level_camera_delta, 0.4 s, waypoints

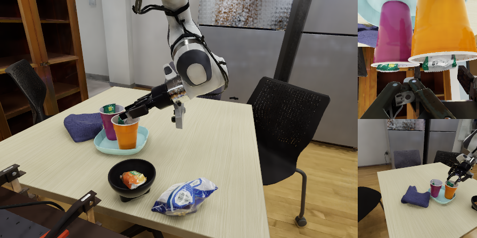R -162 277 617, -88 47 5, -6 -1 -100, 55. Camera 421, 2 43 90, 100 -5 0

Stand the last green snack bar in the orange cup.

R519418497500500500499
